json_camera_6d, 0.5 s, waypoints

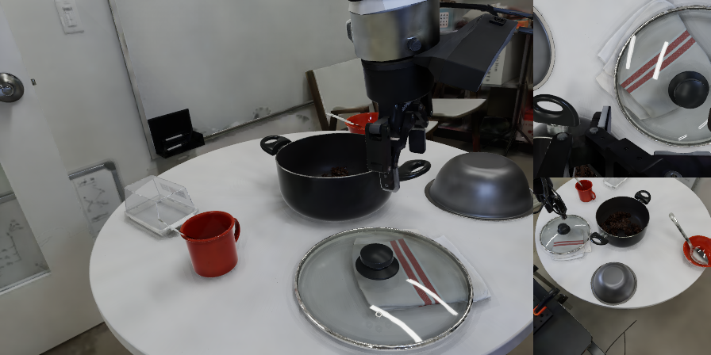R 186 -9 489, 26 81 53, -61 56 -56, 85. Camera 398, -12 -90 -42
{"arm": {"position": [0.186, -0.009, 0.489], "rotation": [0.748, 0.175, -0.640, -0.609, 0.564, -0.558], "gripper": 0.085}}

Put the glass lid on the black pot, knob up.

{"arm": {"position": [0.147, 0.052, 0.491], "rotation": [0.755, 0.157, -0.636, -0.630, 0.439, -0.640], "gripper": 0.084}}
